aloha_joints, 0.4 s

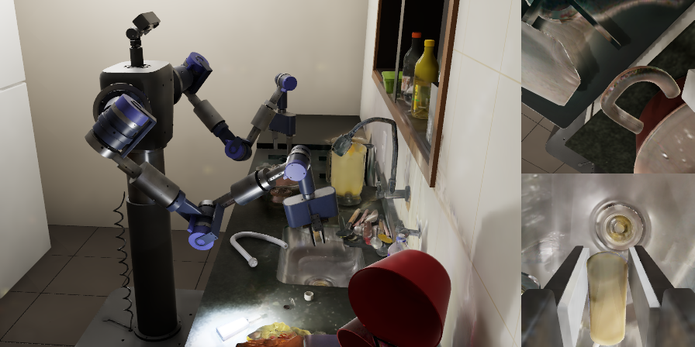R joints 136 -94 -64 -85 -9 115 68, 581 -275 77, 20 19 -96, -94 -23 -24, 21. L joints 39 102 -111 -107 43 145 -15, 417 471 138, 2 1 -100, 67 -74 0, 90. Camera 557 -1774 842, -10 93 -34, 99 10 0
[0.678, 1.781, -1.939, -1.863, 0.748, 2.538, -0.262, 1.00, 2.369, -1.649, -1.115, -1.486, -0.160, 2.009, 1.195, 0.24]

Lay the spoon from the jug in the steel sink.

[0.676, 1.787, -1.937, -1.861, 0.750, 2.536, -0.267, 1.00, 2.326, -1.631, -1.050, -1.269, -0.151, 1.802, 1.232, 0.20]
